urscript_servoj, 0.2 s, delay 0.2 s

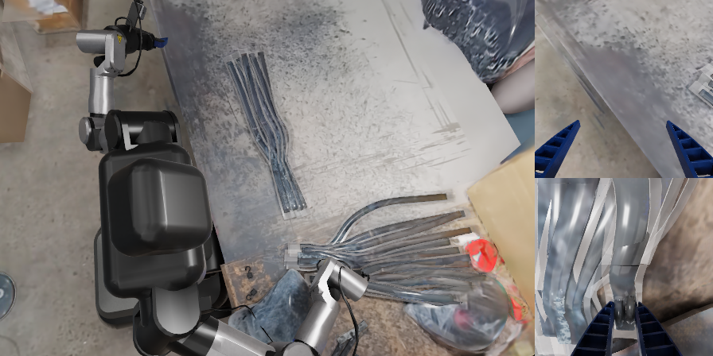R joints -63 -49 71 -78 104 -70 139, 398 -214 23, 0 -1 -100, -10 -99 1, 21. L joints 34 21 86 -102 -122 -73 -74, -30 734 213, 37 60 -71, 85 -53 -1, 102. Camera 214 -174 1254, 5 28 -96, 98 -20 0
servoj([-1.1056, -0.8540, 1.2454, -1.3541, 1.8225, -1.2264, 2.4312]) # right
rq_move(202) # right
servoj([0.5964, 0.3710, 1.5037, -1.7859, -2.1363, -1.2720, -1.2867]) # left
rq_move(0) # left

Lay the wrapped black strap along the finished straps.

servoj([-1.1233, -0.8823, 1.2330, -1.3998, 1.8090, -1.2514, 2.4513]) # right
rq_move(255) # right
